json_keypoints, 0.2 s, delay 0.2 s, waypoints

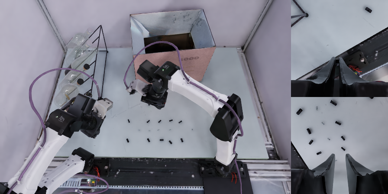R 240 -20 169, 5 22 -97, 98 -20 1, 19. L 119 240 161, 35 -25 -90, -56 -83 1, 6. Camera -183 9 954, 51 3 -86, 2 -100 -3
{"right": {"points": [233.7, -46.9, 286.2, 220.9, -16.5, 169.2, 259.4, -24.2, 169.6]}, "left": {"points": [77.7, 269.8, 269.7, 112.1, 229.4, 161.3, 126.7, 251.3, 161.0]}}

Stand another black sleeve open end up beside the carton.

{"right": {"points": [182.8, -26.8, 232.6, 162.6, -27.4, 112.6, 202.2, -30.2, 112.6]}, "left": {"points": [71.3, 295.3, 293.7, 125.7, 267.2, 189.9, 132.2, 287.0, 190.1]}}
